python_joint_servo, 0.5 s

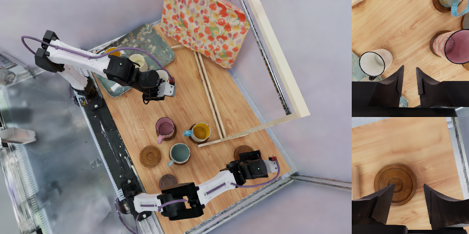R joints -10 130 96 -9 3 3, 571 -417 47, 71 -17 -68, -25 -97 -1, 67. L joints -40 94 82 -42 -6 -1, 315 57 173, 49 -30 -82, -59 -80 -6, 30. Camera 253 -221 931, 11 20 -97, 89 -46 0
right.servo_j([-0.183, 2.265, 1.683, -0.162, 0.045, 0.057])
right.gripper.move(0.067)
left.servo_j([-0.705, 1.647, 1.429, -0.741, -0.100, -0.017])
left.gripper.move(0.030)

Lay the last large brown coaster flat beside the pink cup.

right.servo_j([-0.183, 2.305, 1.654, -0.133, 0.044, 0.059])
right.gripper.move(0.068)
left.servo_j([-0.230, 1.351, 1.124, -0.705, 0.008, 0.212])
